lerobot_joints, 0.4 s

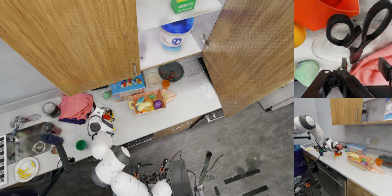R joints 44 51 -20 -100 -12 190 39, 710 378 59, 64 21 -74, -22 97 8, 58. Camera 202 4 1356, 39 -7 -92, -17 -99 0
{"j1.pos": 44.2, "j2.pos": 51.3, "j3.pos": -20.2, "j4.pos": -99.8, "j5.pos": -11.9, "j6.pos": 190.4, "j7.pos": 38.6, "grip.pos": 66}

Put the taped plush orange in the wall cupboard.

{"j1.pos": 34.9, "j2.pos": 40.9, "j3.pos": -8.9, "j4.pos": -98.9, "j5.pos": -8.7, "j6.pos": 167.5, "j7.pos": 41.9, "grip.pos": 65}
